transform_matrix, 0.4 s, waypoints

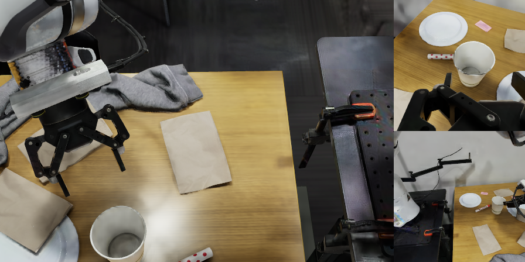R 595 22 158, -32 69 -64, 91 42 0, 88. Camera 452 347 903, -2 -48 -88, -100 4 0
matrix: -0.270 0.907 -0.325 0.595 0.582 0.422 0.695 0.022 0.767 -0.002 -0.642 0.158; gripper: 0.088

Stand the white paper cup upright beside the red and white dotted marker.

done
